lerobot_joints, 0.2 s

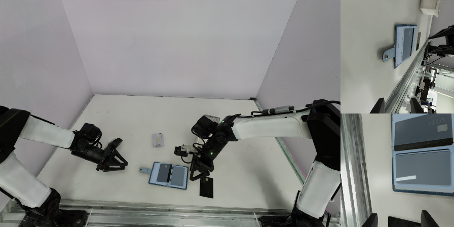R joints 51 103 65 -40 -29 -22, 161 -72 72, -26 46 -85, 92 -15 -37, 47. L joints -12 89 29 -15 61 -18, 191 207 65, -8 -88 -47, -3 -47 88, 30. Camera -183 19 664, 76 0 -65, 2 -100 2
{"right_j1.pos": 50.9, "right_j2.pos": 102.8, "right_j3.pos": 64.6, "right_j4.pos": -39.8, "right_j5.pos": -29.5, "right_j6.pos": -22.2, "right_grip.pos": 50, "left_j1.pos": -12.2, "left_j2.pos": 89.2, "left_j3.pos": 29.3, "left_j4.pos": -15.4, "left_j5.pos": 61.1, "left_j6.pos": -17.6, "left_grip.pos": 32}

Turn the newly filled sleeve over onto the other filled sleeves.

{"right_j1.pos": 53.4, "right_j2.pos": 108.0, "right_j3.pos": 74.2, "right_j4.pos": -49.2, "right_j5.pos": -25.5, "right_j6.pos": -36.7, "right_grip.pos": 51, "left_j1.pos": -12.2, "left_j2.pos": 89.2, "left_j3.pos": 29.3, "left_j4.pos": -15.4, "left_j5.pos": 61.1, "left_j6.pos": -17.6, "left_grip.pos": 31}
